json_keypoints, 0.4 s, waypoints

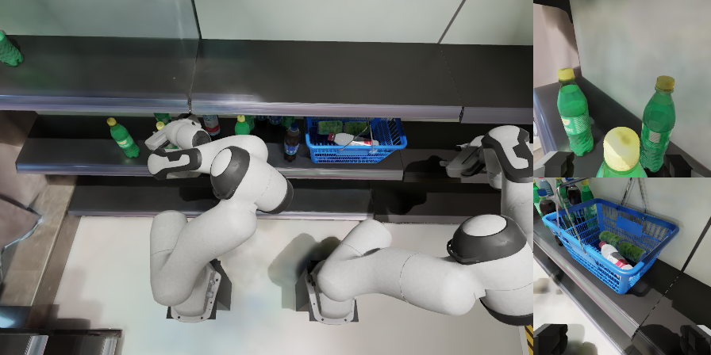R 374 -649 286, 51 46 -73, 67 -74 0, 78. L 504 388 246, 56 67 -49, 76 -65 -1, 59. Camera -191 -4 1159, 47 0 -88, 1 -100 1
{"right": {"points": [313.3, -703.3, 374.0, 341.3, -612.2, 286.1, 406.7, -685.1, 286.0]}, "left": {"points": [436.2, 307.7, 304.0, 533.8, 362.1, 245.1, 474.0, 413.4, 246.0]}}

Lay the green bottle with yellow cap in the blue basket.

{"right": {"points": [313.2, -703.3, 374.2, 341.2, -612.2, 286.2, 406.6, -685.2, 286.1]}, "left": {"points": [452.6, 325.8, 289.0, 545.8, 383.8, 230.6, 496.6, 426.3, 230.6]}}
